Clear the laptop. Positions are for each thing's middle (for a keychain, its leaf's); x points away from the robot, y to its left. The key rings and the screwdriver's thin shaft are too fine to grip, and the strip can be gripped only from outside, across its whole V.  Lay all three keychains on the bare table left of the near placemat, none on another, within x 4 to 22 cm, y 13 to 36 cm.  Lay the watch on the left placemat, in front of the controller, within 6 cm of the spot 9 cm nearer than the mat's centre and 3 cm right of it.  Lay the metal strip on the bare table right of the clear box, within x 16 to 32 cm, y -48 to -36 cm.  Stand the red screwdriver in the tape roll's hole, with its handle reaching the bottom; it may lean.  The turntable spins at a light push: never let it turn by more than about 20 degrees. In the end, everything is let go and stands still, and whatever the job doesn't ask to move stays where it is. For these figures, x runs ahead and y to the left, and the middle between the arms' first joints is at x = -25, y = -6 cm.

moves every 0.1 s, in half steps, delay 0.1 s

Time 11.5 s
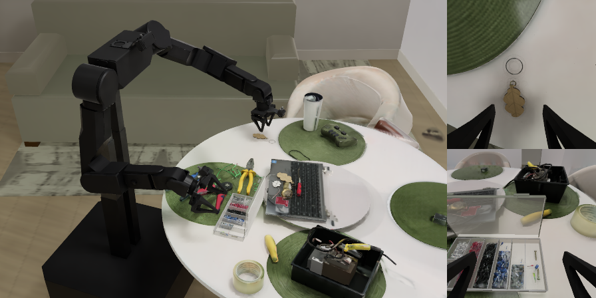C534 R503781586589534470468501405099e386780615 L550794725510599494440501420054e491730782

L520470416497510497500e545488456
L523474419496508495500e547484455
L522476428499510496500
L521484429499508498500
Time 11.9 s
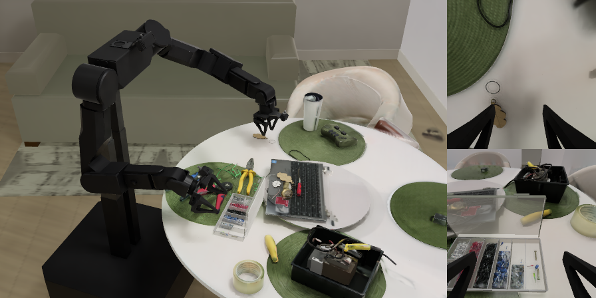C534 R503781586589534470468501405099e386780615 L552790709509599492434500425054e498729773

L519486425499506498500
L524482425499506496500e541484444
L526478426499506496507e543474444
L526476433501506497507
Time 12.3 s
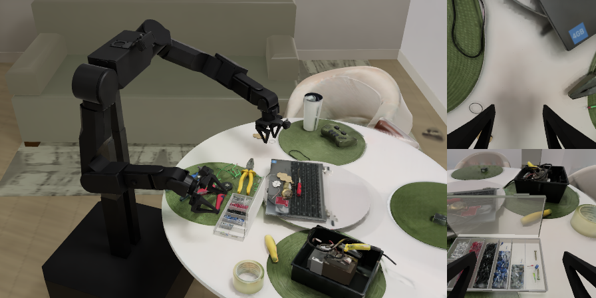C534 R503781586589534470468501405099e386780615 L553790694508599491430499429056e505730762

L525480429499506498505
L519486425499508498500
L522484428501506497500e533474434
L526480431500504496500e534466436
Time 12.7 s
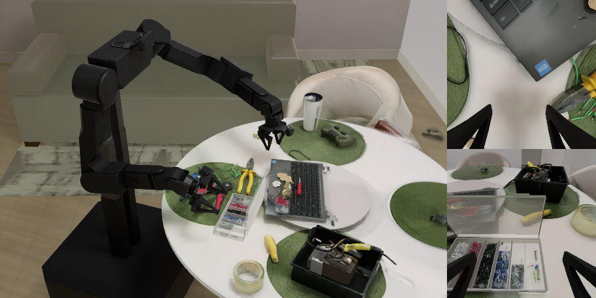C534 R503781586589534470468501405099e386780615 L555789680507599490426498433061e510729751

L528476432500506496500
L525480429499506498500
L522484428499506498500
L525488429499504498500
